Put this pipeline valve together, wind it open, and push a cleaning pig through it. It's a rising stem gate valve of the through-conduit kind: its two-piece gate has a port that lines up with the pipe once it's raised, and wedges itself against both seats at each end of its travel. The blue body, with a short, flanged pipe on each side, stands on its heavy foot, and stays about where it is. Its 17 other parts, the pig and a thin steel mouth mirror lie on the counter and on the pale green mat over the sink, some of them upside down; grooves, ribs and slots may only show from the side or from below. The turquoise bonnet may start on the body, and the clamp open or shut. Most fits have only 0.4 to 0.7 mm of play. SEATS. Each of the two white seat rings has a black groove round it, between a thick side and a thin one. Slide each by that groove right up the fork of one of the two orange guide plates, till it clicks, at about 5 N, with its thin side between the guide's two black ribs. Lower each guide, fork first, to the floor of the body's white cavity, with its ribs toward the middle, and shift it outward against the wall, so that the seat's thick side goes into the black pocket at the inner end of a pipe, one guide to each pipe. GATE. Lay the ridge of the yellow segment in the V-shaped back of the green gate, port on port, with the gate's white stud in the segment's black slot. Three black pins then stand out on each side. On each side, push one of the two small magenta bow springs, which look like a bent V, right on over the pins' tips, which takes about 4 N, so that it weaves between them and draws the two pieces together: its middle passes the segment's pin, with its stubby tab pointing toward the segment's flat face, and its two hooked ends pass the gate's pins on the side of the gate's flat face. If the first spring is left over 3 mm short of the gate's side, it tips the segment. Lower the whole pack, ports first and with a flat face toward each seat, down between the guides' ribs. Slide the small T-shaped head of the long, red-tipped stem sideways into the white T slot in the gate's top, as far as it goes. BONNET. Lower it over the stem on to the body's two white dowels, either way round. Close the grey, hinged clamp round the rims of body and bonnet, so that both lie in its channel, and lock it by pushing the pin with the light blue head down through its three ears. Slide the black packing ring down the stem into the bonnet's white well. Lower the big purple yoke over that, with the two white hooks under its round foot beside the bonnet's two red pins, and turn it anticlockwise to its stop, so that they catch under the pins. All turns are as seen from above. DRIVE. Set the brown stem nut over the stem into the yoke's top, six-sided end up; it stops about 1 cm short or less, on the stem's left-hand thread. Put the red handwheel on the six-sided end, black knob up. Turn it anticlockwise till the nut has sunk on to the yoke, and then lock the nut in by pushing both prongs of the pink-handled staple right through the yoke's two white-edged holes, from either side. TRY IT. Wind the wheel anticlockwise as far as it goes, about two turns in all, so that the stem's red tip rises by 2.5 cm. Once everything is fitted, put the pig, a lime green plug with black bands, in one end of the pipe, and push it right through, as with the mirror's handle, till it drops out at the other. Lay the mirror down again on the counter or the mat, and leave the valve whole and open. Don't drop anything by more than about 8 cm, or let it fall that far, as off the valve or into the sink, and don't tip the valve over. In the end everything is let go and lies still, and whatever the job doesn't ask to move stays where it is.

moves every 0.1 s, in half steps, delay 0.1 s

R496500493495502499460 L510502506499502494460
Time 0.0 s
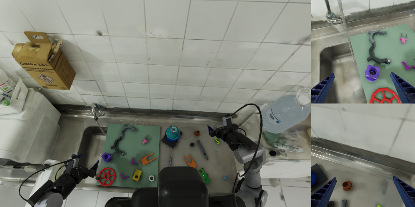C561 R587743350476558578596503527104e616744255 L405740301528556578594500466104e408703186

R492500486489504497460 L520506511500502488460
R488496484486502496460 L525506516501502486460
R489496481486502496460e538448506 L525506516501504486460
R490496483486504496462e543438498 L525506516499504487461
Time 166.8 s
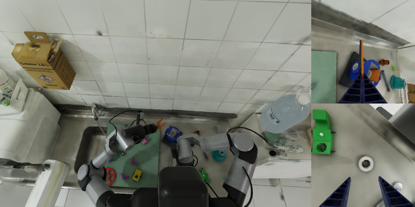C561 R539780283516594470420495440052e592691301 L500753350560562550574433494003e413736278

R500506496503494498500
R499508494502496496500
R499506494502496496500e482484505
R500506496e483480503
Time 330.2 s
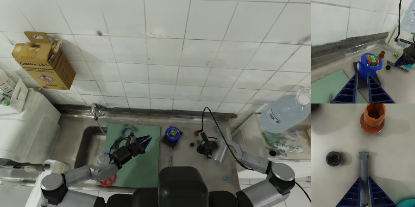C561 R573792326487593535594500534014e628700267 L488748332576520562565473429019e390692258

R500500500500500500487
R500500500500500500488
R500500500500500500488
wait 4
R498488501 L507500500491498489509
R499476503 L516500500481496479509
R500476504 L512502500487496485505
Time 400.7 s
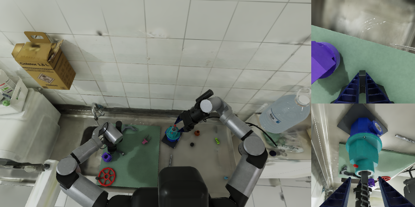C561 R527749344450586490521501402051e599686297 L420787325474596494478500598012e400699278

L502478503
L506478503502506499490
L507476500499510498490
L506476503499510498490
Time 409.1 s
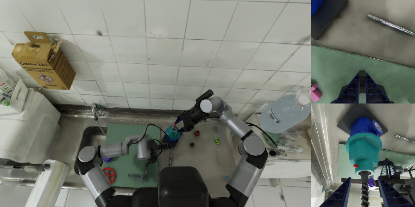C561 R527749344450586490521501402051e599686297 L494783311525597505519500402012e417712293

L503502498
hold
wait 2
L500504500
L500508500
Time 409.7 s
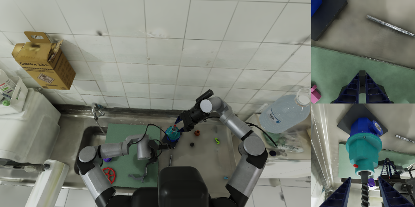C561 R527749344450586490521501402051e599686297 L495784311525597505519500402012e417713293

L500510500
L500510500
L499508498
L499508498
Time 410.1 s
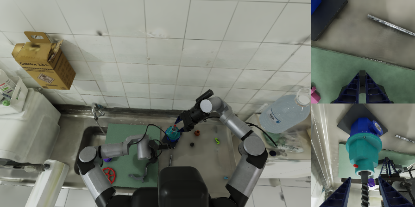C561 R527749344450586490521501402051e599686297 L495785311525597505519500402012e417714293

L501506497
L501506497
L500508500
L499510498
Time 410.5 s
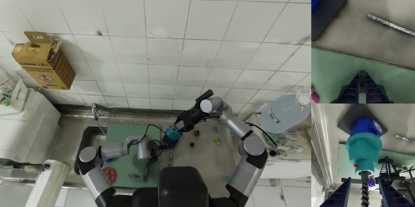C561 R527749344450586490521501402051e599686297 L495786311525597505519500402012e417714293

L499510498
L501506497
L501506497500498500490
L500508500
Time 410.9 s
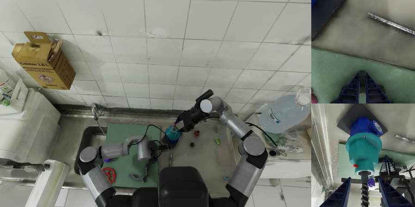C561 R527749344450586490521501402051e599686297 L495787311525597506520501402012e417715293

L501510497
L501506497
hold
hold
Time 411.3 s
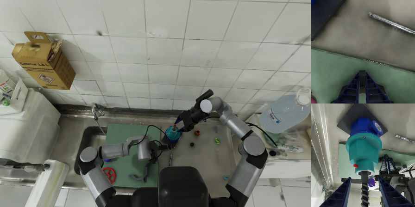C561 R527749344450586490521501402051e599686297 L495788311525597506520501402012e417715293

hold
L499502498500500500514
L499502498500500500512
L499502498500500500509
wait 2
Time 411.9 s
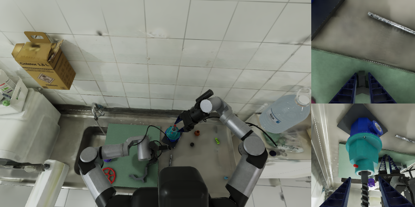C561 R527749344450586490521501402051e600685297 L495789311525597506520501402023e417715292

hold
R510502494502500499474 L498494501
R522502490502500499474 L498490501
R527504487500500500485 L498488501
R526504485 L498486504
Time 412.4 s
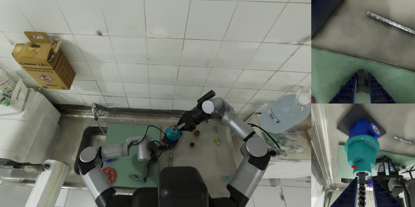C561 R531749343450586491521502402026e602685295 L495788310525597505520500402023e417715292

R526504485 L498486504
R515502489 L500490504
R507504484 L499488503
R502504476 L498486501
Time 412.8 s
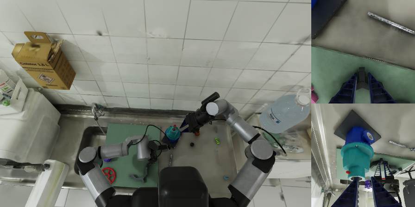C561 R534749340450586491521502402026e606685292 L494786311525597505520500402023e416714292

R505506472 L497484502
R505508469 L497484502
R506510471499502498500 L497482502
R506510471 L498482501
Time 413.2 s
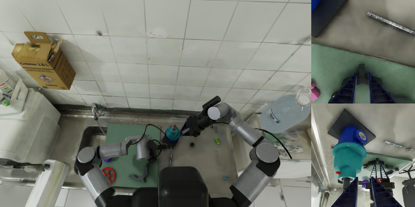C561 R535750334450586491520502402026e610684289 L493783310525597505520500402023e416712292

R505508476 L498486501
R497508479 L495486507502498499500
R490510478 L490484510500494500500
R486512476 L491480512500492500500
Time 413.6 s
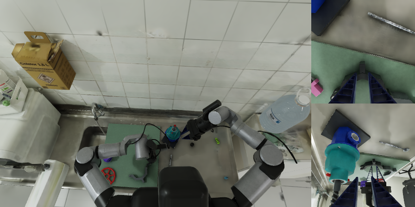C561 R534751330450586491520501402026e613683286 L492781311525597505521500402023e415711292

R486512476 L491480512500490500500
R487512473 L489482513499490498500
R488512475 L489482513499492498500
R489510476 L491484512500492500500
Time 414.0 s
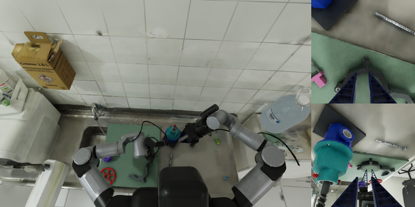C561 R532753325450586491520501402026e614683285 L490777313525597506528499404023e413708291

R486510480 L492486514498492501500
R483512482e501512502 L488486516497490499500
R480512481e500512504 L488486519499490498500
R476512479 L488486516499490498500
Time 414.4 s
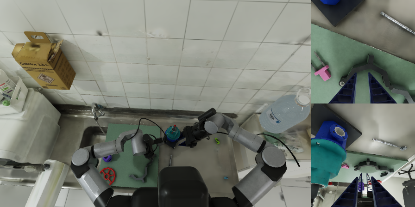C561 R528755321450586491520501402026e614684285 L488775315525597506534497406023e412707290

R477512481 L490488515499490498500
R479512480 L488488516499490498500e495504496
R480512481 L490488515497490499500e496504498
R479512484 L489490513497490499500
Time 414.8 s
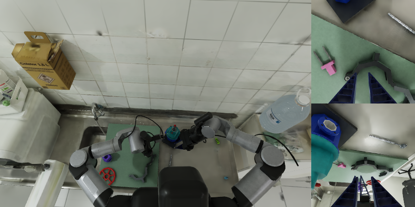C561 R524757318450586491520501402026e613685286 L485773318525597506540495409023e411707289

R478514485 L490492515499490498500
R478516485 L489492518499490498500
R478516485 L490492515496490498500
R478516485 L488492516496488498500
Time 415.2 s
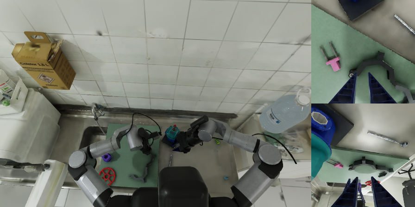C561 R520760315450586491520501402026e612685288 L484771320526596506546493412023e410706289

R478514485 L487494517499488498500
R481514488 L489494513499490498500
R481516490 L491494512499492498500
R477518492 L490492515499490498500
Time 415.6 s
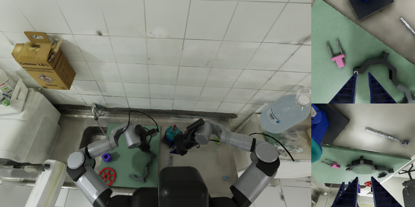C561 R516763313450586491520501402026e610686290 L481770323526596507552492415023e409705288

R476518491 L490492515496490498500
R477518492 L490494515498490497500
R479518491 L490494515499490498500
R479518491 L490494515499490498500
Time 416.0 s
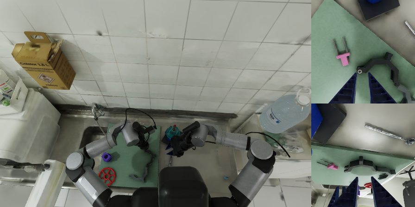C561 R511767312450586491520501402026e607687292 L479770326527596507558490419023e408705287

R479516491 L492492514498490497500
R481518495497500499500 L491490512498490497500
R480520498 L492492509498490497500
R482522501 L493492511499490498500
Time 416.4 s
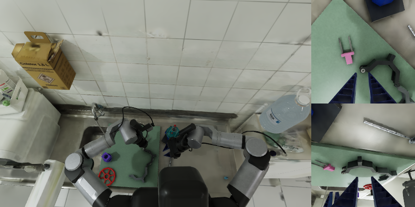C561 R507770310450586490520500402026e603689295 L478768328529595508563487424023e408704286

R484520500e490520510 L493492511499492498500
R486518499 L493492508499492498500
R486514499 L493492508499492498500
R487514501 L495492507498494497500
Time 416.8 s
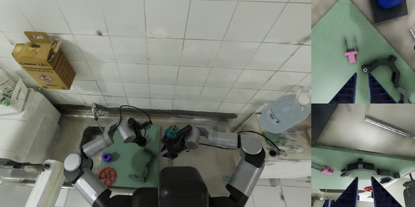C561 R503773310450586490520500402026e601692297 L476767329529595508567486427023e407704286

R488514500 L495492507499494498500
R490514499 L495494507499494498500
R496508500 L497496506
R497508502 L499496505
